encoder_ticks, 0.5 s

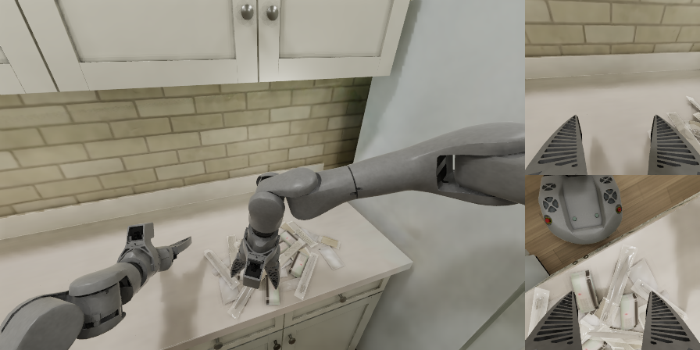R joints 39 -26 -109 -112 -12 -11 65, 435 53 72, 14 12 -98, 18 97 14, 119. L joints 76 24 -14 -141 -52 54 34, 526 328 120, 83 10 -55, 15 -99 4, 119. Base. Camera 54 22 651, 86 1 -51, 1 -100 -1
2491,1752,805,772,1909,1927,2786,119,2917,2321,1890,444,1452,2658,2429,119,0,0,2048

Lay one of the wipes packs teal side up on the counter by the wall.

2571,1766,696,749,1877,2015,2774,119,2917,2321,1890,444,1452,2658,2429,119,0,0,2048
